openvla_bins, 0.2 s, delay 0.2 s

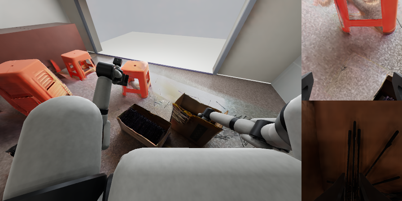R 336 237 781, -21 71 67, 63 -42 65, 15. L -209 -133 623, -11 -6 99, 98 18 12, 89. Base. Camera 774, 0 -71 -71

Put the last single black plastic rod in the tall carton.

124 115 113 126 126 129 44 128 128 128 128 128 128 252 128 128 128
